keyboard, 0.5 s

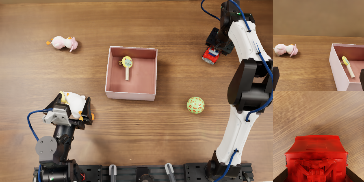R 332 847 464, 9 98 17, 84 1 -54, 48. L -203 714 204, 16 7 98, 99 -7 -15, 95. Camera 896, 0 95 31, 100 0 0

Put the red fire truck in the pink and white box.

R> a11 r69 s5 k1 q6 x6
